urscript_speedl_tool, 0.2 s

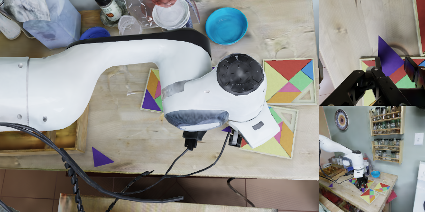R 16 808 195, 1 100 1, 26 -1 97, 41. Camera 856, -22 93 30, 97 23 0

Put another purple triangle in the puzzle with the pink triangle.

speedl(in_tool([-0.081, 0.049, 0.001, 0.00, 0.00, 0.69]), a=5)
rq_move(165)
